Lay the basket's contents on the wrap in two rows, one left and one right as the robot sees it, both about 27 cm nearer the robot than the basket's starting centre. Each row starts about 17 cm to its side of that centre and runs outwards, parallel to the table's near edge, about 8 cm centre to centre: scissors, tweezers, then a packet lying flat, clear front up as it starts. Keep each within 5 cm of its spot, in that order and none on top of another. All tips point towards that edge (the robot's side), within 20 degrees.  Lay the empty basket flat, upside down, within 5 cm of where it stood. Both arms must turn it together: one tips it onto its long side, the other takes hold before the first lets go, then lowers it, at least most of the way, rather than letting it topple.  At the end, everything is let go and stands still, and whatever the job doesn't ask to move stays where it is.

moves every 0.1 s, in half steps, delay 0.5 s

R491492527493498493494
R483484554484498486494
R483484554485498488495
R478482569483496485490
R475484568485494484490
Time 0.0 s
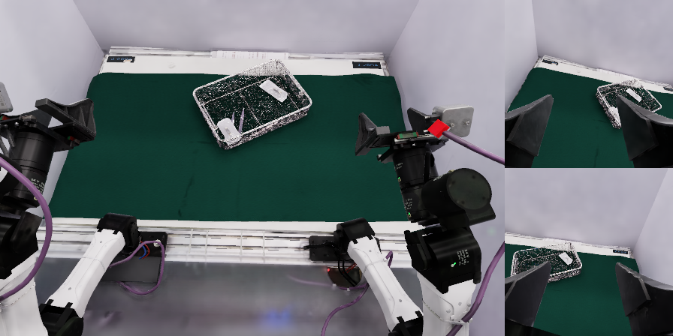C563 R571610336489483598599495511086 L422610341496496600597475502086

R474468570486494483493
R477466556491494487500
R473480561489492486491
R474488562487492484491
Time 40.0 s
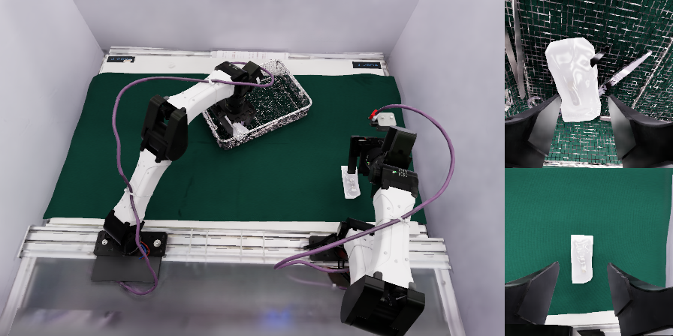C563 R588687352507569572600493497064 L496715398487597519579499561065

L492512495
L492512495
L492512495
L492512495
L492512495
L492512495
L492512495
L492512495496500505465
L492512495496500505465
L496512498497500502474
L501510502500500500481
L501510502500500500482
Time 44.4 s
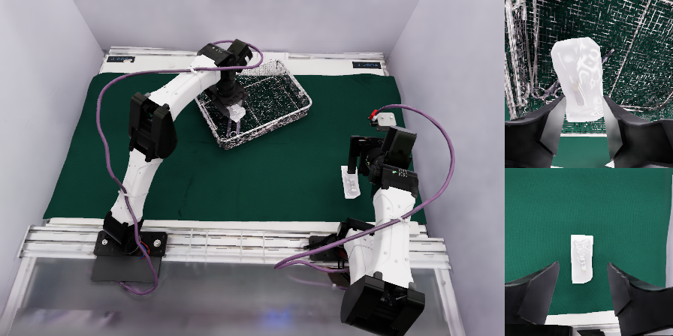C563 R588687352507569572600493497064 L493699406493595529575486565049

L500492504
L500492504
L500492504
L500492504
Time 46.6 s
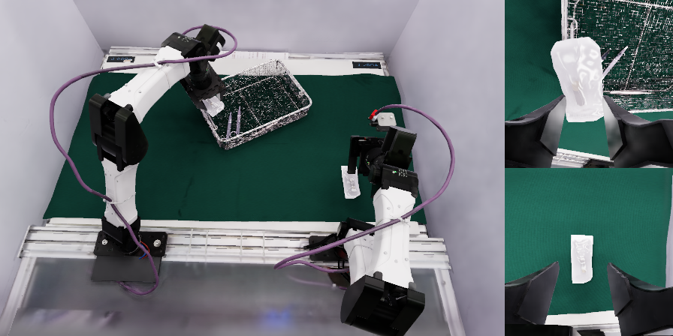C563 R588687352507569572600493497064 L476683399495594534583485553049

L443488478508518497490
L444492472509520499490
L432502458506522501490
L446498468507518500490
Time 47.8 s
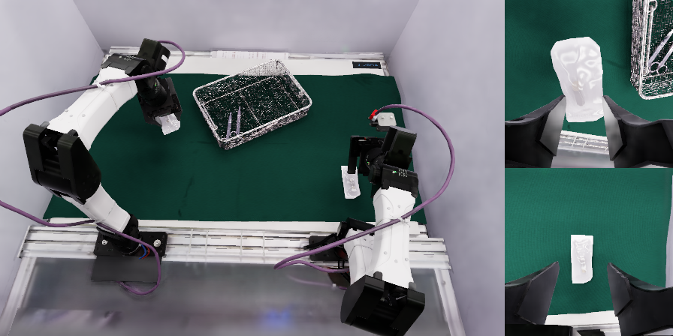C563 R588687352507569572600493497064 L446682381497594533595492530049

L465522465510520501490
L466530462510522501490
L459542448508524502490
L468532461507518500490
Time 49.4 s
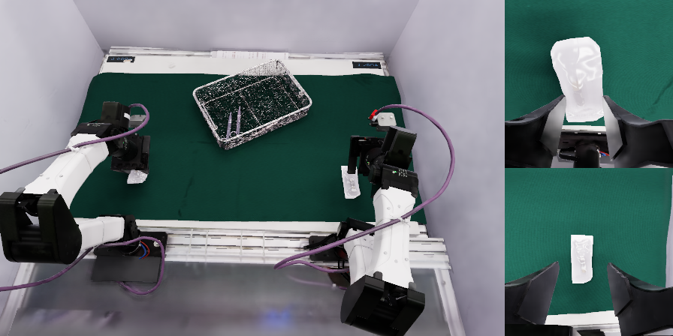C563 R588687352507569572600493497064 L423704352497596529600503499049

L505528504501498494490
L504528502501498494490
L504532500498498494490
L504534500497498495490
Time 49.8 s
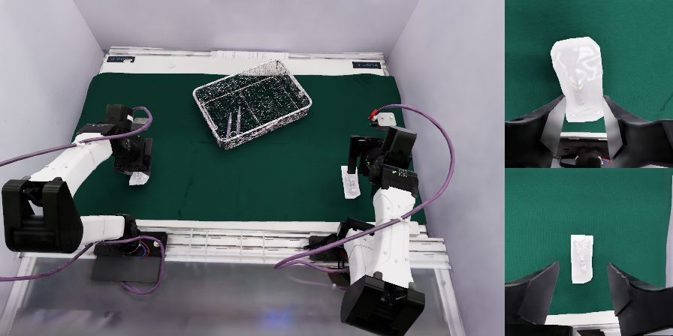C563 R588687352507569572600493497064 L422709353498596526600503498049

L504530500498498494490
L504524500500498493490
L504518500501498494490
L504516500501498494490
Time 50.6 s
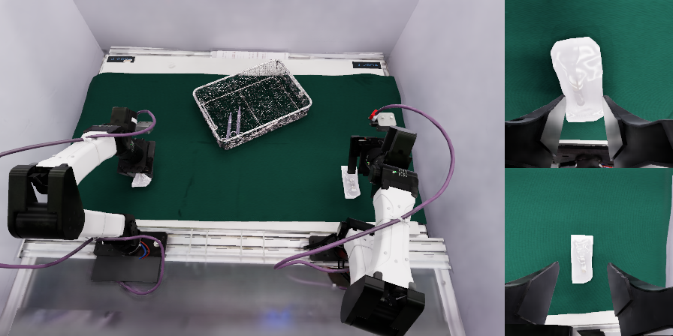C563 R588687352507569572600493497064 L423714354498597524600503497049

L503504501
hold
hold
hold
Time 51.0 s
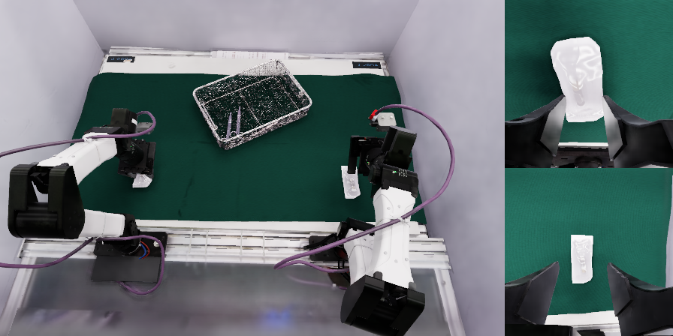C563 R588687352507569572600493497064 L423715353499597524600502498049

hold
hold
R510494501488504503500 L499498498500500500519
R519490500474508505500 L499500498500500500519
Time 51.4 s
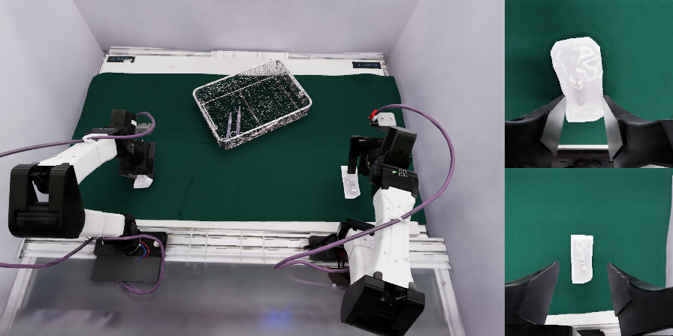C563 R588687352507569572600493497064 L423716354500597524600500498049

R527484501462512508500 L499474498504500500517
R534480504458514508500 L499450498510500501500
R531484499459514507500 L500420500516500499500
R526488493461512506500 L499400503522500500500
R523490488464510507500 L500390507523500499500
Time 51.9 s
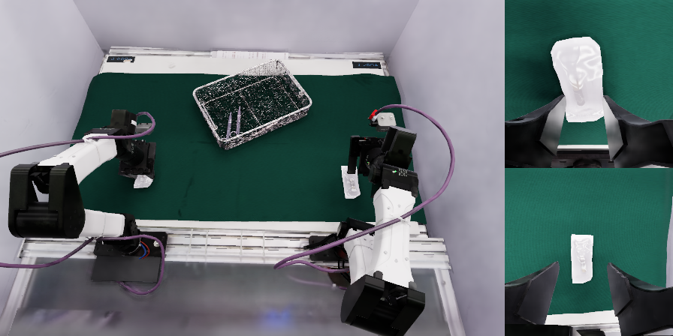C563 R588687352507571571600494497064 L423716354500597525600500498057

R523488488467510507500 L504390509521500499500
R522486490468510506500 L508394512516500499500
R521490491468510506500 L511396517513500499500
R515492490474506505500 L510422512509500499500
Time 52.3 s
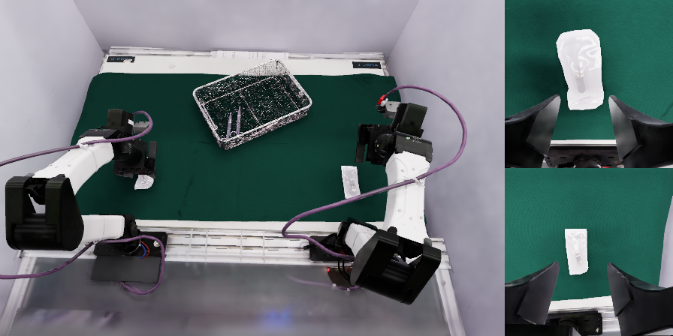C563 R593685354507584554600498492064 L423710353500596529600500498067

R517494489473508506500 L519428521506500498494
R517492489471508507500 L528430532503502498494
R522492493468508506500 L535420546505502497500
R515494490474508505500 L527434542
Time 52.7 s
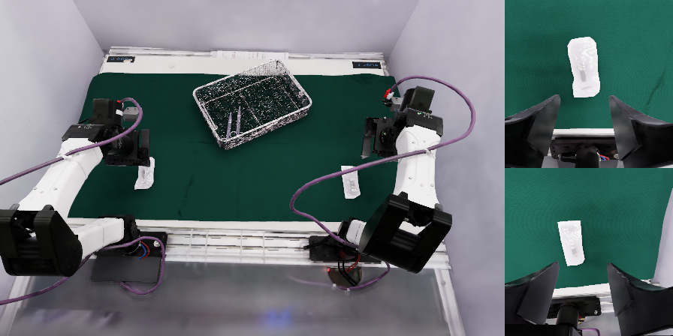C563 R596685355506592540599500487064 L423695356500591541600500498067

R506494484481506503500 L533448543502500499495
R500492481489504502500 L538456547499500498495
R499488487494502502500 L549454564
R499490491 L539458553
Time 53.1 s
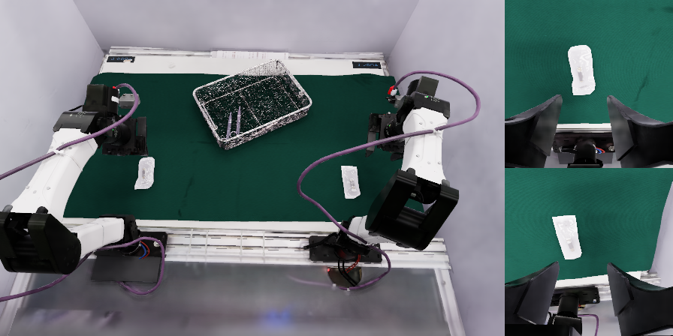C563 R599685356504596528599501484064 L425685360502590544600499498062

R500490493 L541462552502498499494
R501492494 L545464552500498500494
R501496494 L556464564
L546470553
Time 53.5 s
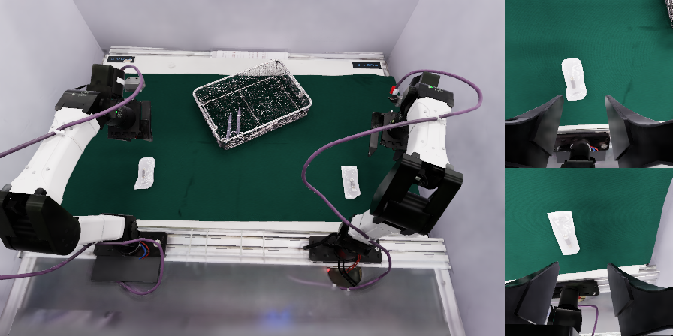C563 R601685355503598520598501482064 L431678368505590544600497496057

L548476548501498502495
L550478548500496500495
L564476559
L554480546
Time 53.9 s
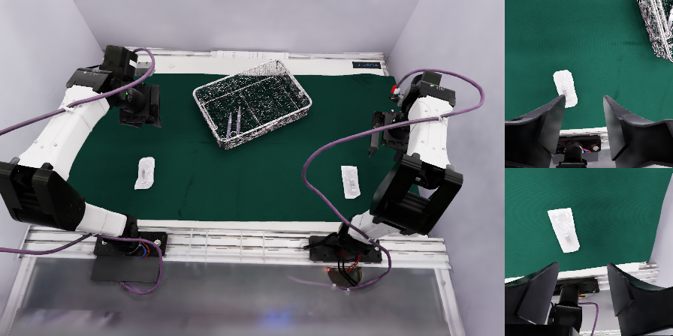C563 R601684355503598519598501482064 L438675377507590543600495495052

L555486541503498501494
L557488540503498501494
L571488551
L560490542
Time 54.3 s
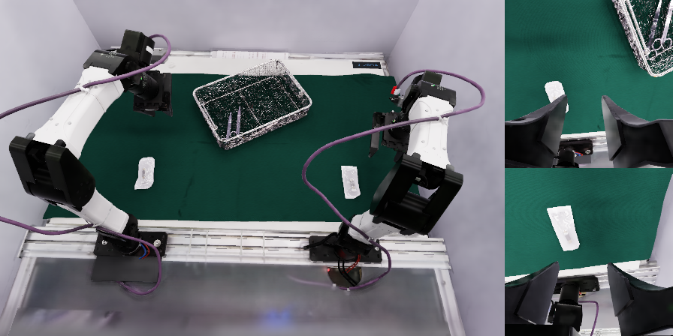C563 R601684354502598518598501481064 L446673385508591542600494494047

L562496536501498502495
L562498534501496502495
L575498542503498501500
L563500531
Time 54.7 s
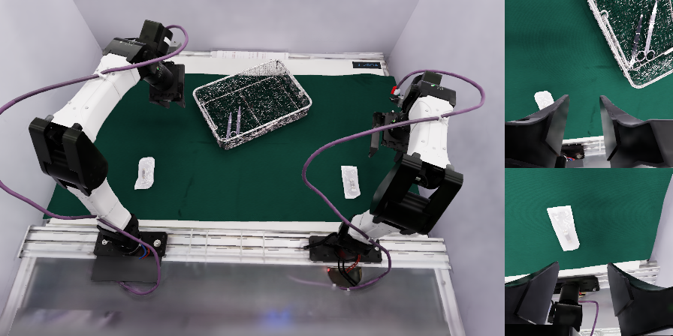C563 R601684354502598518598501481064 L455673392510591541599492494042

L565506522501498502495
L565508520501496502495
L580508527
L565508520503498501500
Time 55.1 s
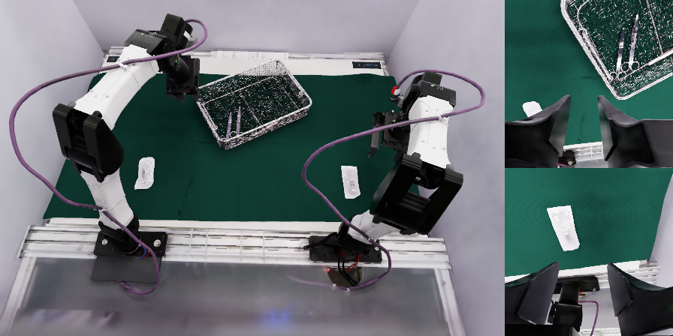C563 R601684354502598518598501481064 L465675399511591540599491493037

L565516512501498502494
L563520509501498502494
L576520515
L566516510
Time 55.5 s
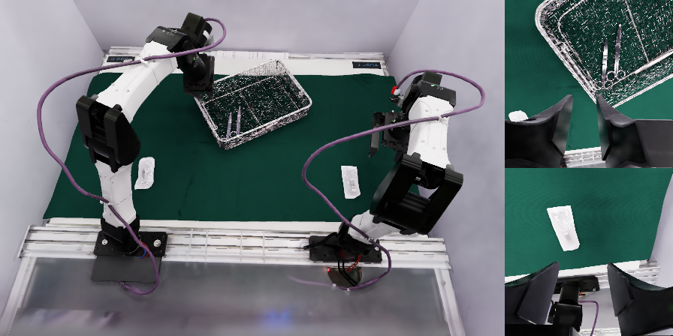C563 R601684354502598518598501481064 L475678404512591539599490492033

L555534505499498506500
L542546502495498508500
L532544505495496508500
L523556502495496510500
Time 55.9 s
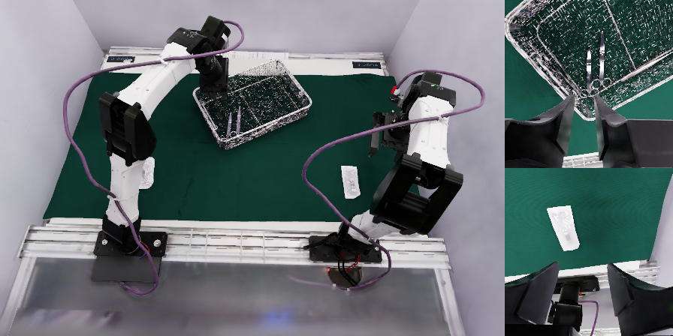C563 R601684354502598518598501481064 L486682406513592538599489492027

L515554497493498512500
L511546498495498510500
L507528500498498508500
L506522498498498508500
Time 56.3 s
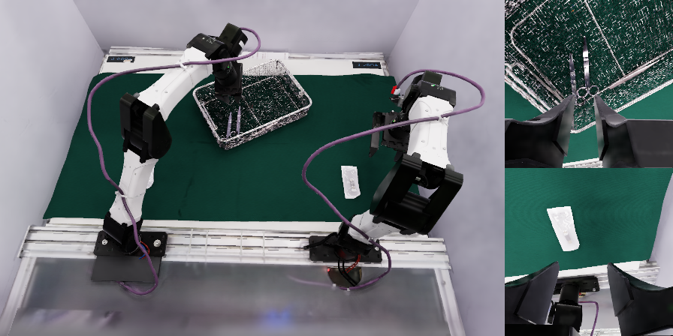C563 R601684354503598519598501481064 L494690408513593536599489491027

L507514500500500507500
L507514500500500507500
L506516498500500507500
L505514497500500507500
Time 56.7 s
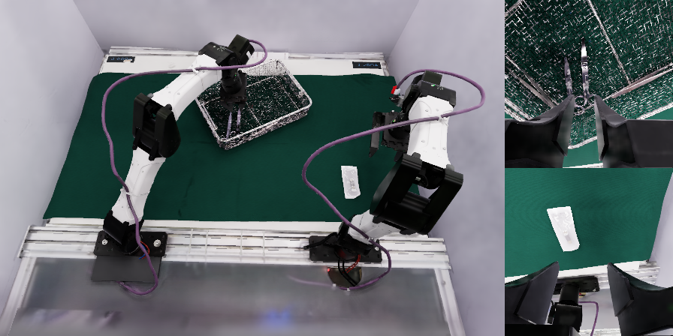C563 R601684354503598519598501481064 L496700407509595530599493493027

L503510498500500507500
L506510498502500506500
L506512498502500506500
L506508498502500506500
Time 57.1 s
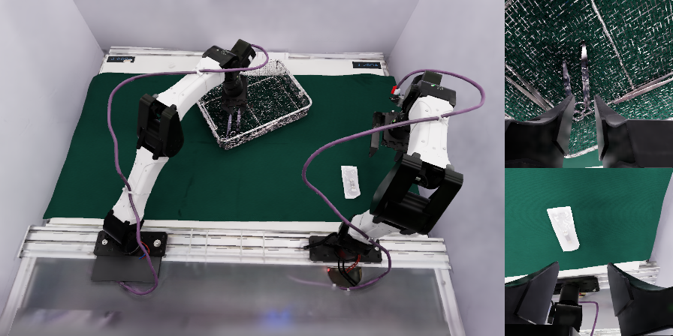C563 R601684354503598519598501481064 L496705408507596527600494493027

L506504498502500506500
L506502498502500506500
L504496500503500505500
L504490500505500504500
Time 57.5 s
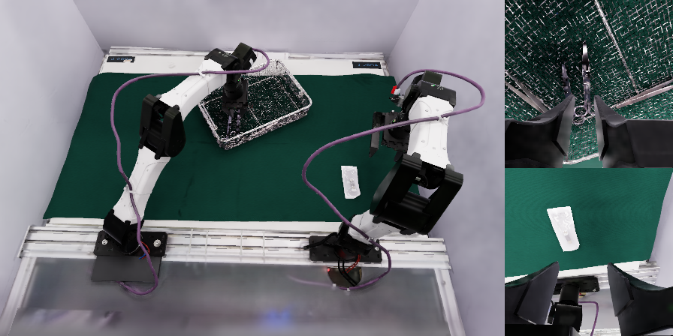C563 R601684354503598519598501481064 L496708408506597525600495493027

L506488498505500504500
L506488498
L504488500
L502494499
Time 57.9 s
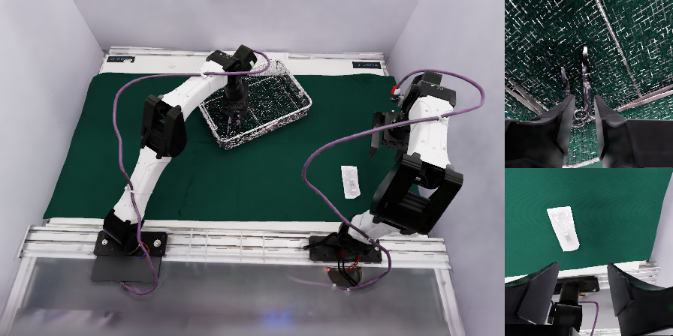C563 R601684354503598519598501481064 L496710408505597524600496493027

hold
L494502499
L494502499
L496502498
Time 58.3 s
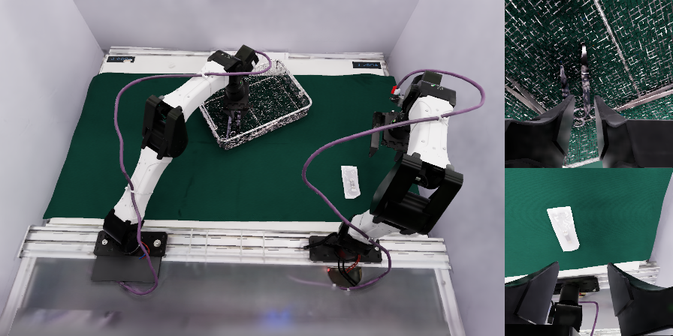C563 R601684354503598519598501481064 L497709407504597526600497493027

L496502498
L496502498
L497502499
hold
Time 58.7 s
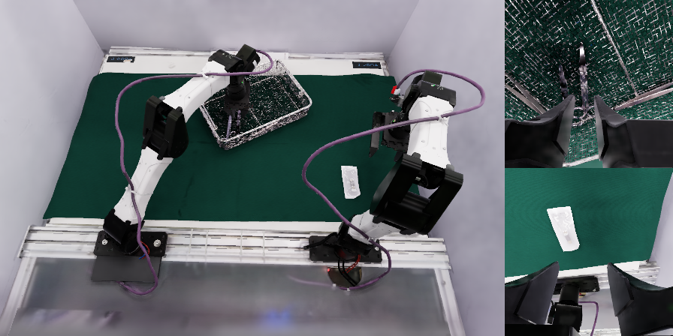C563 R601684354503598519598501481064 L497708407504596527600498493027

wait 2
L499510498498498501500
L499520498497494502500
L499520498497494502500
L499526498497494502500
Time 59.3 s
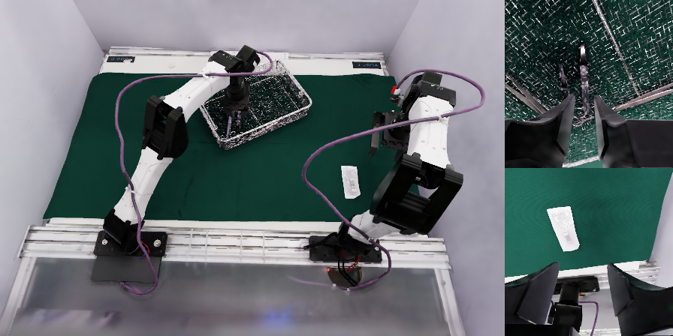C563 R601684354503598519598501481064 L497709407503596526600498493027

L496534498495496503500
L496534498495498503500
L497536499496498505500
L501538502496500505500
L501538502
L500540504
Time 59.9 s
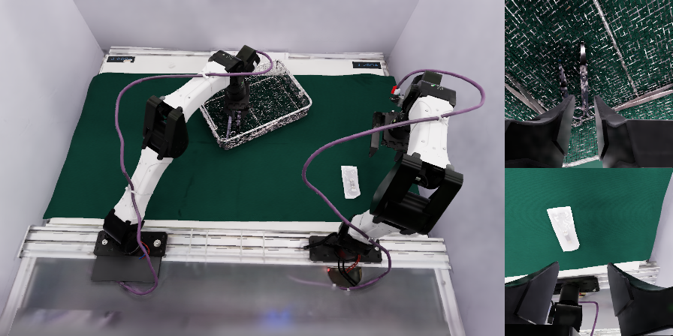C563 R601684354503598519598501481064 L497709407503597526600498495027

L502534506497500502500
L503528505
L502528506
L504518507
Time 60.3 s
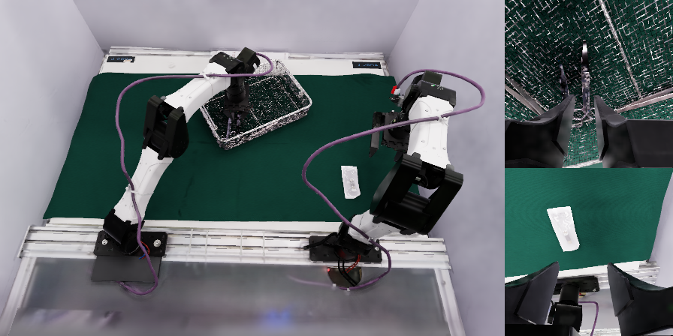C563 R601684354503598519598501481064 L496711406502597524600499496027

L505512508
L505510508
L505510508
L504510507
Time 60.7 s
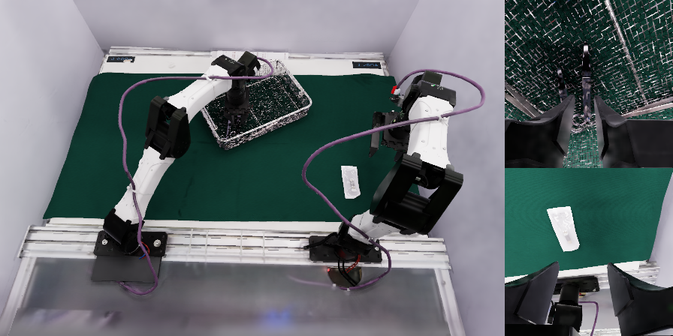C563 R601684354503598519598501481064 L496715406500598522600501496027

L503508505
L502508503
L502508503
L502508503
L501508502
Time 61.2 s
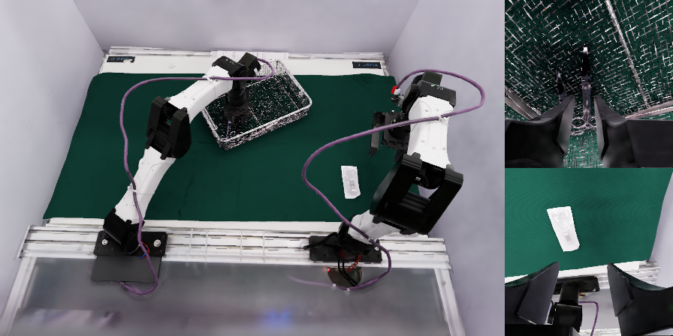C563 R601684354503598519598501481064 L496715406500598522600501496027

L501508502
L501508502
L503508501
L501508502
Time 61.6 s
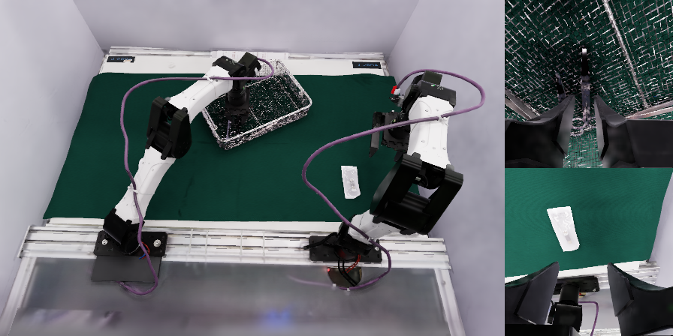C563 R601684354503598519598501481064 L496715406500597522600501496027

L501508502
L501508502
L500506500
L500506500
L499508498
L499506498498500501473
L501506497498500501473
L497506495498500504483
L493506493498500504492
L493506493498498504492
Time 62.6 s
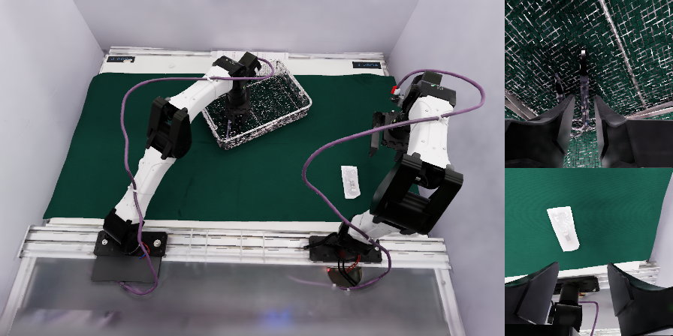C563 R601684354503598519598501481064 L497715407501597523600500496027

L491508494498498504492
L491492494499500503492
L491476494501500502492
L491454494504500500492
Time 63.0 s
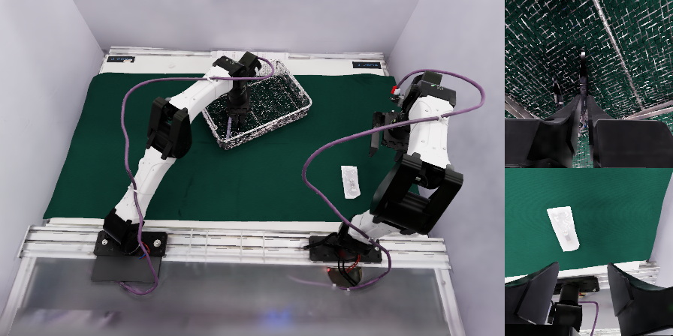C563 R601684354503598519598501481064 L498715407502597524600499496009

L491430494509498496492
L491404494513498494492
L491380494516498492492
L493380497515500490492
L495384496515500490492
L494396494513500491492
L495410492510500493492
L493418493508500495492
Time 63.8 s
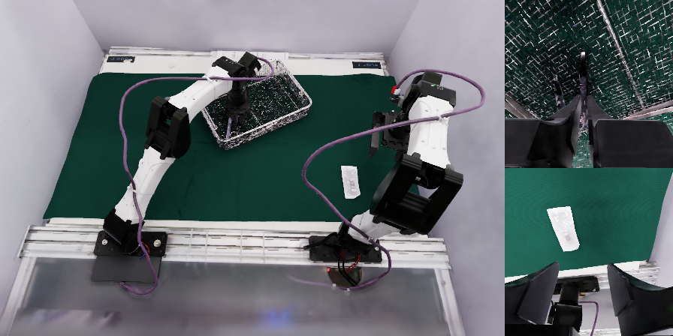C563 R601684354503598519598501481064 L497715407502597524600499496009

L494418494510498493492
L494420494510500493492
L498426497510500493492
L496446498507500496492
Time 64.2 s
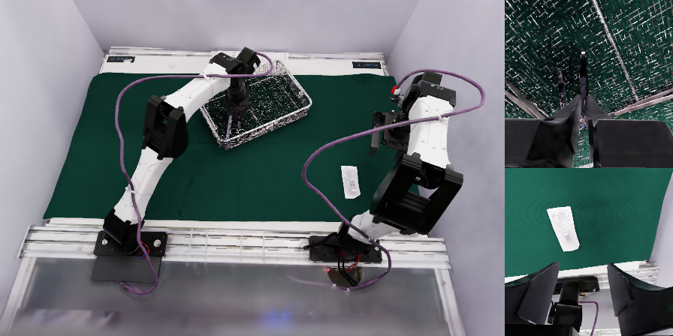C563 R601684354503598519598501481064 L497711407503596526600498496009

L499474498
hold
L501508502
L503506505
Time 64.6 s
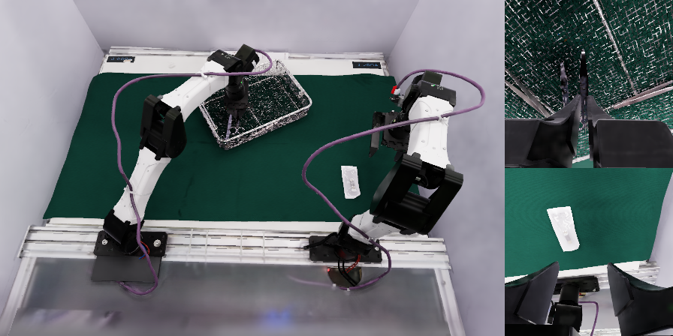C563 R601684354503598519598501481064 L497705407505596528600496496009

L504506507
L503508505
L503510505
L501512502
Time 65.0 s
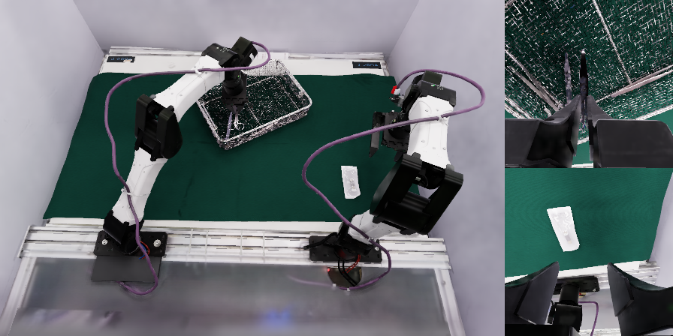C563 R601684354503598519598501481064 L496700406506595530600495496009

L501512502
L500514500
L500514500
L500510500
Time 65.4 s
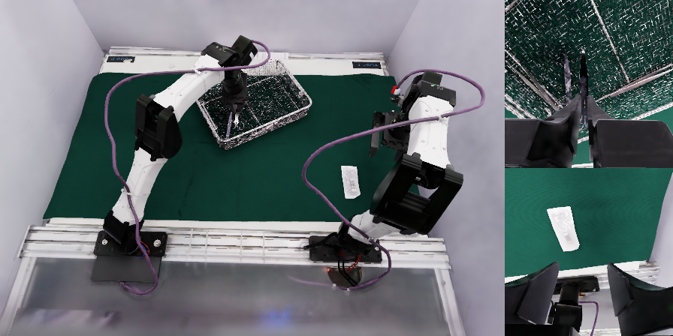C563 R601684354503598519598501481064 L497699406506595531600495496009

L501506502
hold
hold
hold
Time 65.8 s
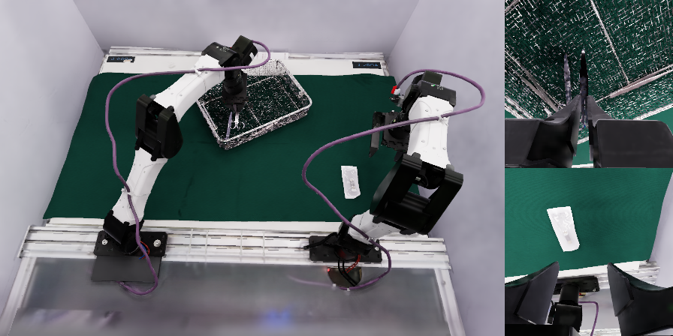C563 R601684354503598519598501481064 L497699407506595531600495496009

hold
hold
L501476502505500497492
L500452500510500493492
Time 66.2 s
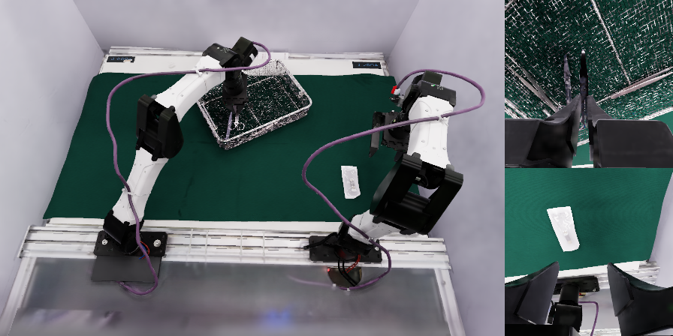C563 R601684354503598519598501481064 L497700407506595530600495496009

L502420496515506490492
L505388492521510489492
L514380484522526490492
L521386474520542494492
L529416464516554502492
L535444458510560505492
L534460454505564508492
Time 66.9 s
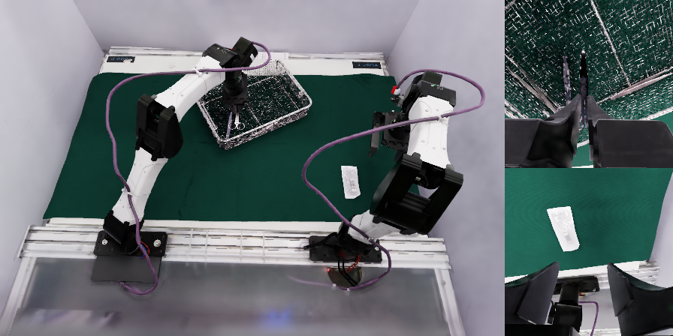C563 R601684354503598519598501481064 L497699407507595531600495495009

L533462455505564508492
L529464457504566507492
L531468456503566508492
L533472455503566508492
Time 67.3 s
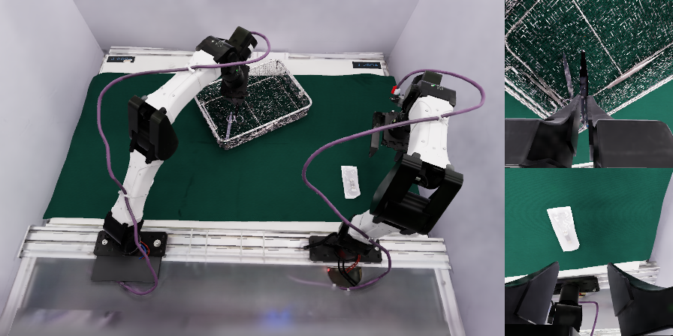C563 R601684354503598519598501481064 L499689406512592537598495480009

L533474455503566508492
L534484454501566509492
L533488455501566509492
L533490455501566509492
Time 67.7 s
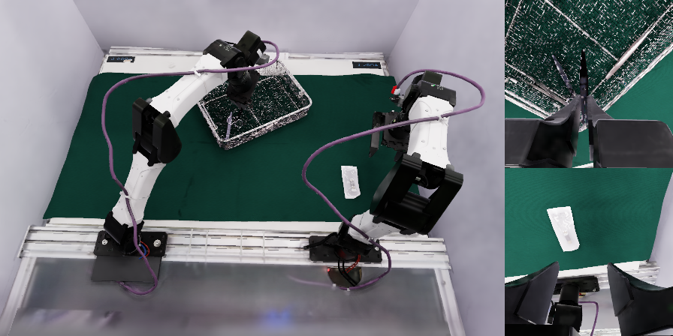C563 R601684354503598519598501481064 L503689402516592535589502455009

L534496457501566509492
L536500456498568508492
L536502456498568508492
L536504456498568508492
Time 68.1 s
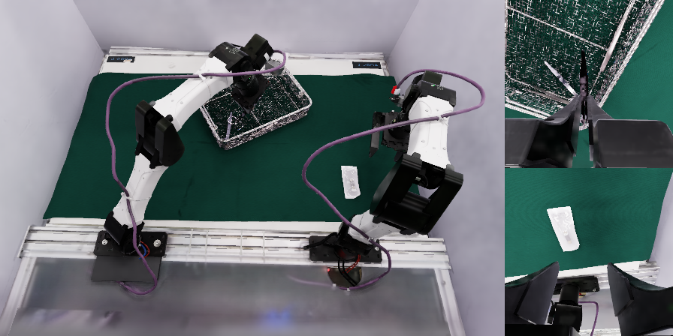C563 R601684354503598519598501481064 L507687397520593532573507432009

L534504454498568508492
L536502453500568507492
L539502453499568506492
L539502451499568506492
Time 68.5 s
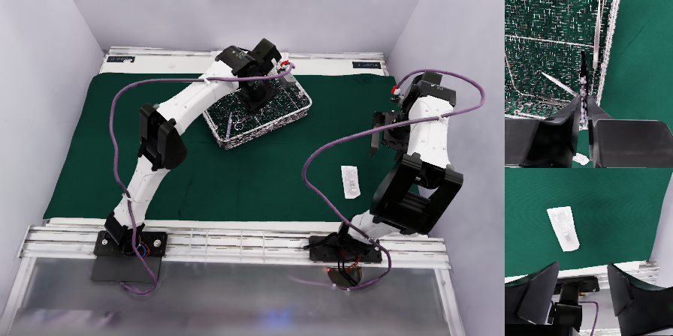C563 R601684354503598519598501481064 L511687393524593528551512415009

L539504451499568506492
L539506451498566504492
L538504449499566503492
L539502451499566503492
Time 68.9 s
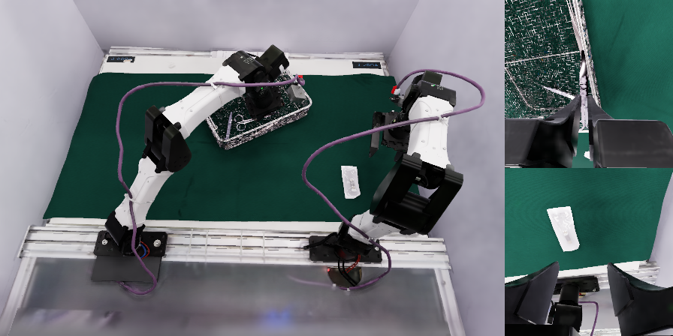C563 R601684354503598519598501481064 L516688389526594522524516404009

L540502448499568503492
L541504445498568501492
L541506445498568501492
L540504443498568501492
